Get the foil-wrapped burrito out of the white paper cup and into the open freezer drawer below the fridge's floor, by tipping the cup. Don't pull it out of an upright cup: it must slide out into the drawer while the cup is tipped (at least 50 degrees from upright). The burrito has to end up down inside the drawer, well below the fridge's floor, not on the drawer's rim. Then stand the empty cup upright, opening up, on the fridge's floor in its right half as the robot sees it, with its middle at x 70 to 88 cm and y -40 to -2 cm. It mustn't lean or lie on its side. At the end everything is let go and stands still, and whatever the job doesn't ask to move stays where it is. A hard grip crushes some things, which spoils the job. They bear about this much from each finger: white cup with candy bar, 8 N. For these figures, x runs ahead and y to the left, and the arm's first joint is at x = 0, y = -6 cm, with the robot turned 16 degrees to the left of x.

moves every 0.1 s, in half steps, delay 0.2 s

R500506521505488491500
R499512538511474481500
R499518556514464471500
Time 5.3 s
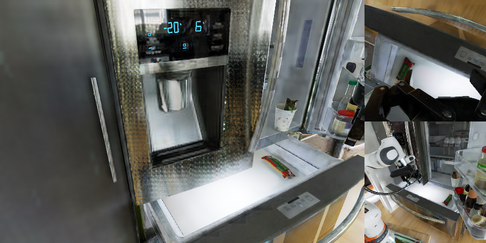C526 R617582384511596526435527429088e668498264

R498524565517458466500
R498528570516456463500
R499528572514456462500
R503526573512456461500
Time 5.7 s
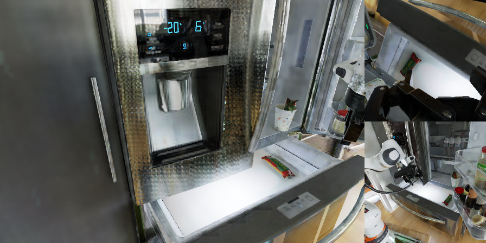C526 R616583391518592535451539422088e665495268

R505524574510456460500
R504522575511456458500
R502520579511458458500
R500518580510458457500
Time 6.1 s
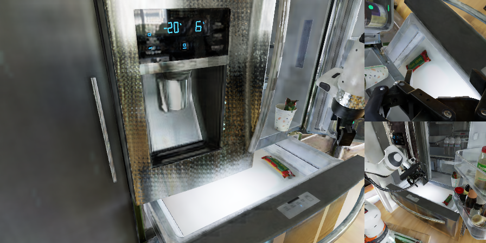C526 R616587399525586545473550418088e659492274

R499520581509458459500
R496520582507460458500
R496522582507460458500
R494522581507460458500
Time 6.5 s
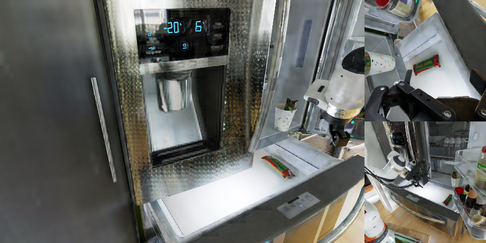C526 R616591409532576557505558419088e651489283

R494524581507462458500
R492526580509464459500
R491526579509464459500
R491528579509466459500
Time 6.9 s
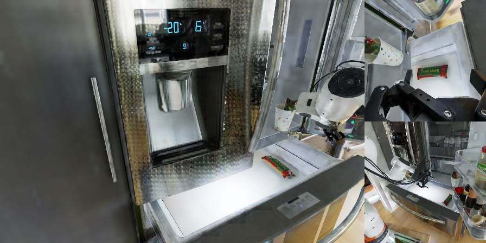C526 R617594419536566566534556425088e645487293

R491526579509466459500
R493526579511468458500
R493526579511468458500
R494526577513468459500
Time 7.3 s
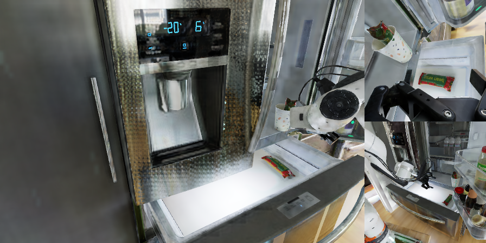C526 R616598429536556575560548436088e640488304

R493528576513468459500
R494528574516470459500
R493528571516470459500
R490530568518468460500
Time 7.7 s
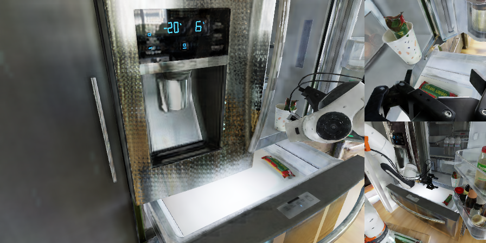C526 R615602438533544584579535450088e636489315

R490530563518470462500
R492522548513478475500
R495522543513480477500
R497516539513480480500
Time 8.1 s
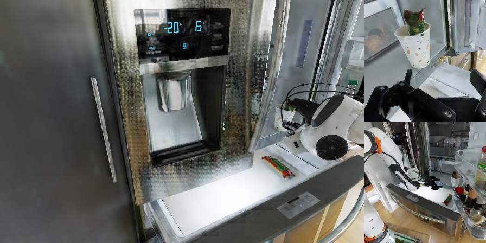C526 R615605446528531591591521465088e632492324

R499512538515482481500
R502512530512486486500
R502512526511488488500
R500510525511488488500
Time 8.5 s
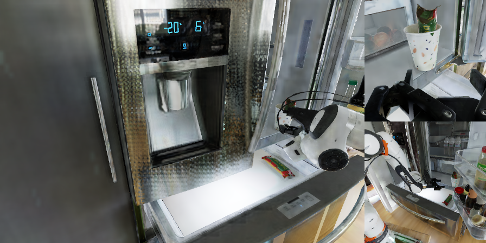C526 R614608451521522595597510476088e630496331

R500510525513486489500
R500512525513486489500
R501512523513486489500
R501510519508490493500
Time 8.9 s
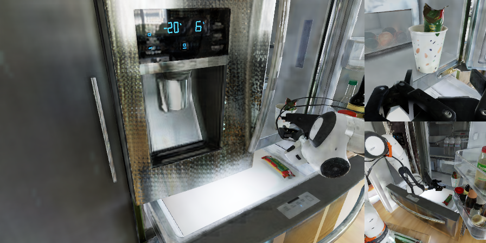C526 R614610453517516597598503482088e629498335

R499506513505494498500
R499500511
R500496509
R501496507
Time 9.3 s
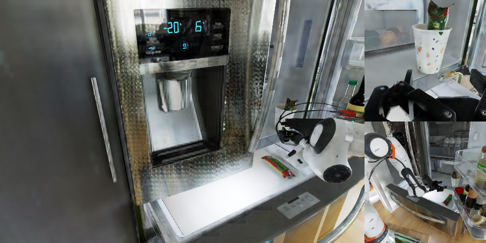C526 R614612455514512598599499486088e628500338

R499496506
R502498505
R503500504
hold
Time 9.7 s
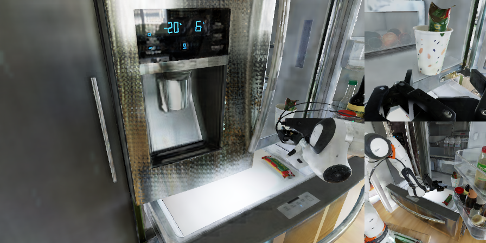C526 R613611456513511599599500487088e628500338

hold
hold
hold
hold
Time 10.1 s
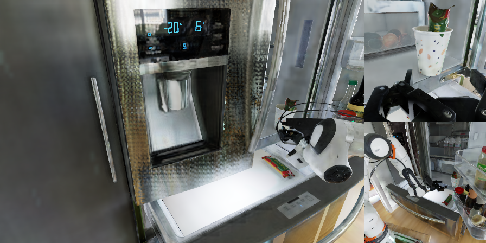C526 R614611456513511599599500487088e628500339

R501508528
R500516557
R503522574
R505530591
R503536598
R501534594
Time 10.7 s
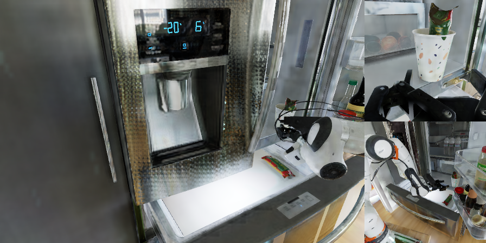C526 R614611462513509599599500487088e628503342

R502528592
R501522585
R502516576
R498512565
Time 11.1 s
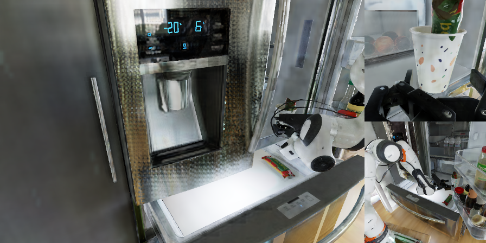C526 R616614475513509599599501487088e627509350

R498512554e486526522
R495510543e484522516
R492510535
R487508523
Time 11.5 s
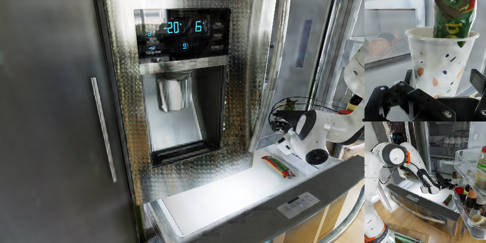C526 R618615485513509599599501486088e627513354

R489508519
R490508518
R489508519
R489508519
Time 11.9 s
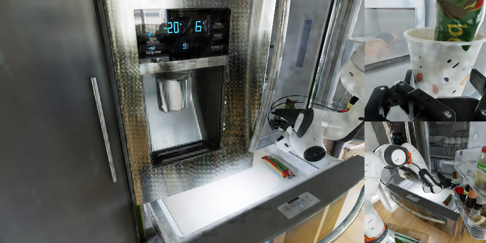C526 R618615489514509599599501486088e626515356

R489508517
R490508510e481508501
R488508505e482506499
R487506502
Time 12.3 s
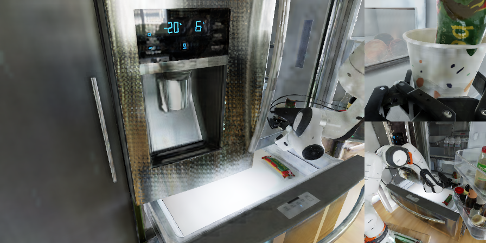C526 R618615491513509599599501486088e626516357

R485506499
R487506499
R491504500
R496502500
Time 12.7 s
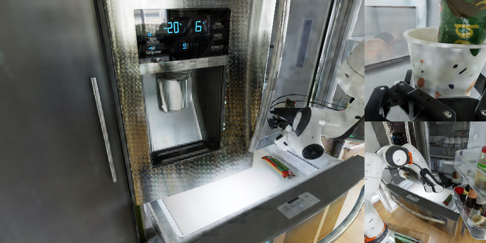C526 R618616492513509599599500487088e625517357

hold
hold
hold
hold
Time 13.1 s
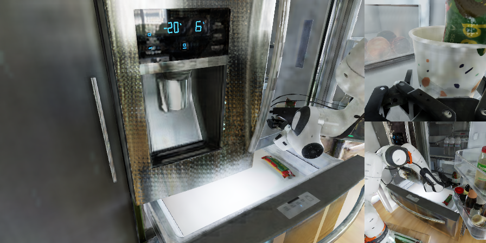C526 R617616492512511599599500488088e624517357

R501500498500502500487
R501498498500502500487
R501498498500502500489
R500496500
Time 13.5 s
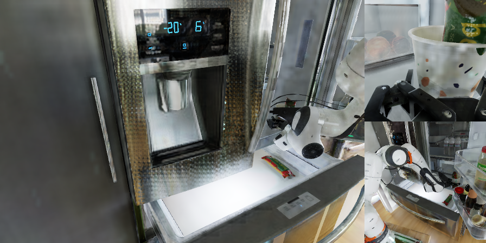C526 R617616492512511599599500488080e624517357

R500488500
R500482500
R501470498
R500458496
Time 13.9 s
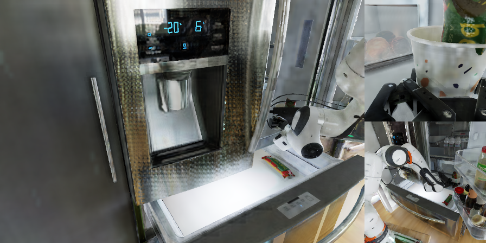C526 R617616492513511599599501487075e624517357

R502442492e498468470
R504430489e501460462
R504438489
R503452486
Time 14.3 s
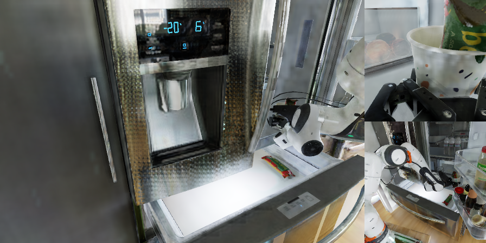C526 R617613492513511599599501487075e624516356

R506470485
R507480483
R507484483
R506482485
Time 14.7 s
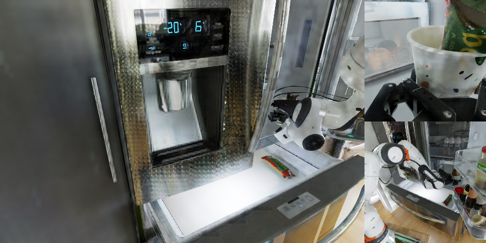C526 R617609493512511599599501487075e623513354

R505480487
R503482490
R501488494
R500494496
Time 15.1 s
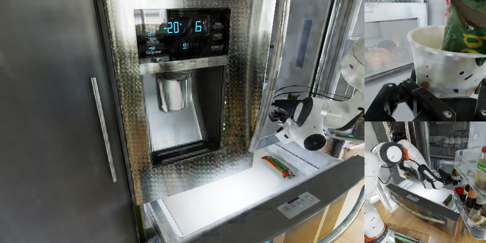C526 R617608491513511599599501487075e624512353

hold
hold
R500502504
R500502504
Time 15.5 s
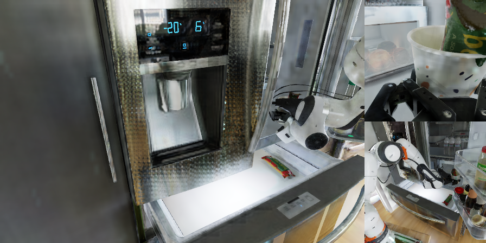C526 R617606490513511599599500487075e624511351

R500500504
R500502504
R500502504
R500502504
R498504504
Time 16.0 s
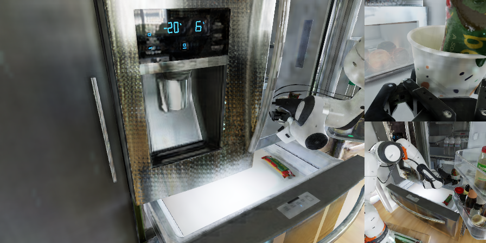C526 R617606490513511599599500487075e624511351

R498504504
R498504504
R498504504
R498504504
R498502504
R498500504
R498500504
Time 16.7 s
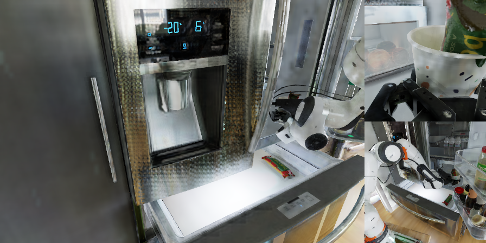C526 R618607490513511599599500487075e624511352

hold
hold
hold
hold
hold
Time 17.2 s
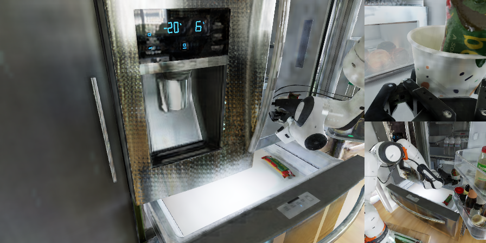C526 R617607491513511599599500487075e624511352

R502500480499496486500
R504500463496492470500
R496500436494486458500
R489496416491482450500
R476486398487478449500
R470478388483476452500
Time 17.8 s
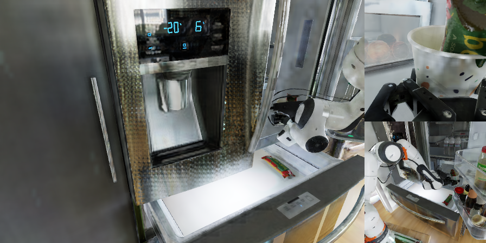C526 R617609488512512599599487490075e624511351

R478474408485482465500
R476478407482480467500
R473482403475480466500
R480486420480482473500
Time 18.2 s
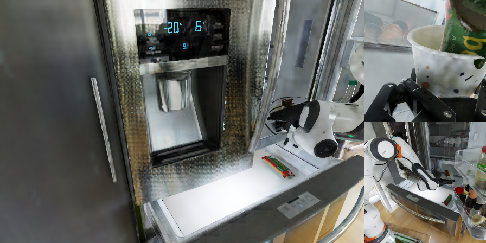C526 R612609477507516598594466499075e623505344

R476484414479480472500
R474484406476478469500
R482486421479482475500
R480484416478480474500
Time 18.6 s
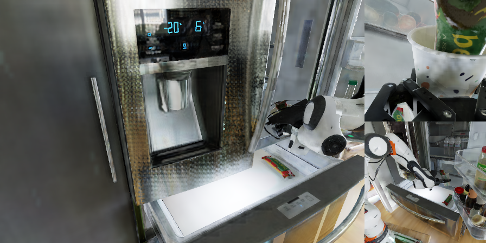C526 R607609468502525597588453510075e625501338

R479486409475478470500
R480488400471474466500
R479486397469472465500
R482488404469470465500
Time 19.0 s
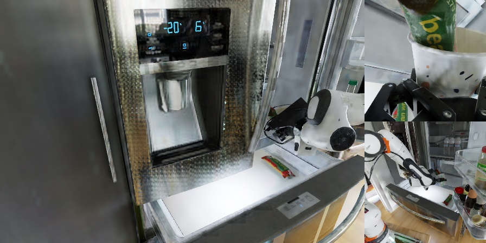C526 R602609458497537593578443525075e628497332

R486490410471470466500
R489506424471468466500
R493520434471468466500
R497538451473466467500
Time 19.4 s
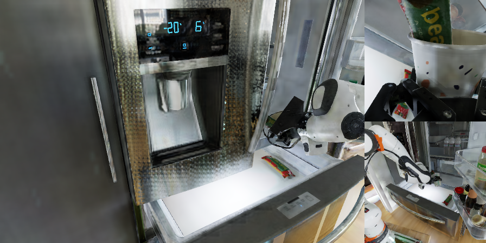C526 R597610447491551585562436545075e631494326

R499550468473464467500
R502566483474462468500
R506582494474460465500
R509594500475458466500
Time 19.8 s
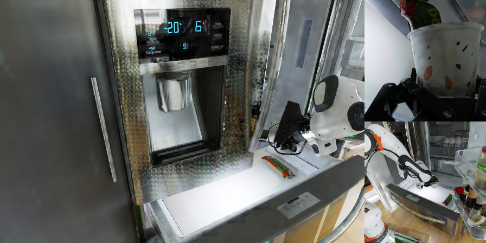C526 R595615439487563576543434562075e631494327

R508602502475458466500e500546591
R508602507477456467500
R509598509480454466500
R503588515483452468500
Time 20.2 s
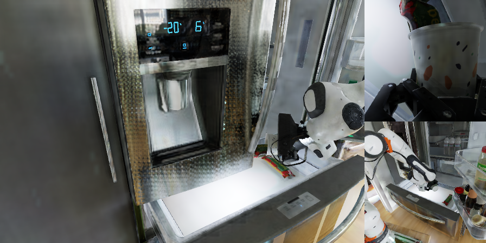C526 R594627439484573567519436574075e628499336

R497580519487450470500
R495562518490448472500
R497546514494446474500
R496526511499450472500
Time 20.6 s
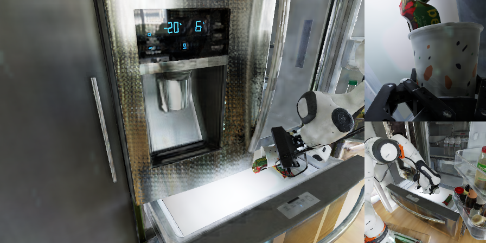C526 R594640441482579559492439579075e630506348

R494512511502452471500
R494502503505454471500
R491498495505454471500
R499498490505454471500
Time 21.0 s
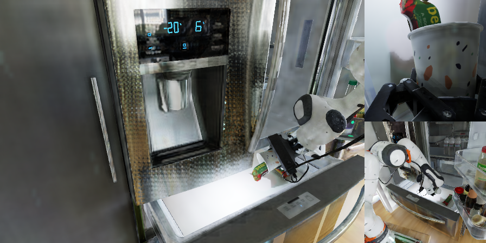C526 R592644444479580556467441573075e632511354

R505500487504454468500
R511502488504456468500
R515504485504456468500
R520504488502466476500
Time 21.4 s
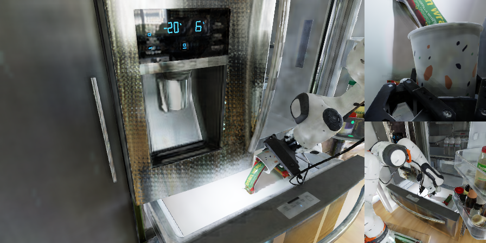C526 R590643445478580556445443561075e631511354

R527504492498478483500
R541502500495486488500
R553500507495492493500
R565490515492500498500e553502511
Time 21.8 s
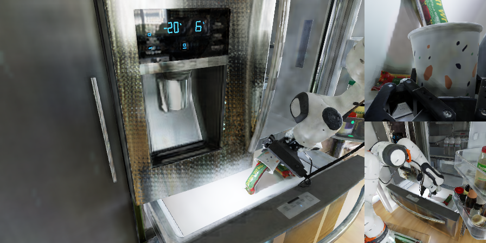C526 R590643446478580556432446551075e632511354

R570480518491506504500
R562462516486520513500
R551446512484528521500
R527454501489520517500
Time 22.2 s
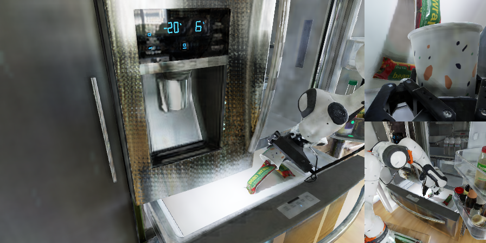C526 R598640450480580556434447553075e637511355

R512468491492512510500
R508484482493504505500
R505494478494502503500
R508496477493502501500
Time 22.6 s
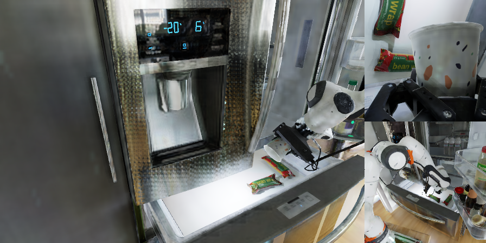C526 R602634453479581555444444561075e641510355

R509496480495502502500
R510496482
R509496487
R508498489
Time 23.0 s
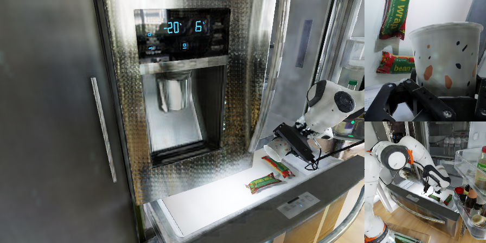C526 R601634452478581554444444562075e641510354

R508498490
R506500494
hold
hold
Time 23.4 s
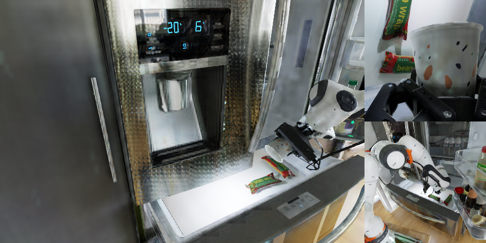C526 R602634451479582553445445563075e641509354

hold
R498500504
R498500504
R498500504
R498500504
R498500504
R498500504
R498500504
R498500504
R498500504
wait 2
